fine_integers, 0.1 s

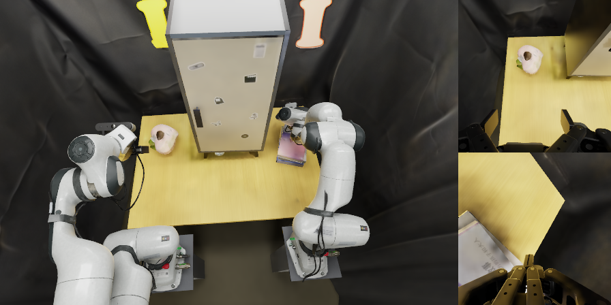R 720 -462 124, 38 -47 -80, 48 -64 60, 1. L 347 378 572, 47 0 -88, -3 -100 -1, 90. Camera -134 17 1418, 46 -2 -89, -7 -100 -2
71977,-46150,12439,23901,8123,2881,66,34675,37809,57157,-30446,534,-7569,8960

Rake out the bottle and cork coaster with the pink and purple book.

72497,-46516,12531,23618,8224,2753,17,34676,37808,57159,-30446,535,-7569,8960
